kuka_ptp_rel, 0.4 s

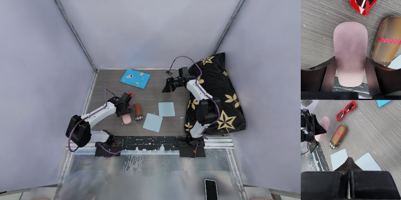R joints 10 98 79 -38 -52 -13, 348 -108 189, 18 84 -51, 70 -47 -53, 0. L joints -33 74 46 -48 -16 -52, 207 196 72, 34 10 -93, 36 -93 3, 62. Camera -179 -15 954, 50 1 -87, 0 -100 -1

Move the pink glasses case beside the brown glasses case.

L: PTP_REL {A1 -2.36, A2 0.00, A3 -6.00, A4 3.44, A5 -1.38, A6 -3.70}
L: GRIP(47.5)
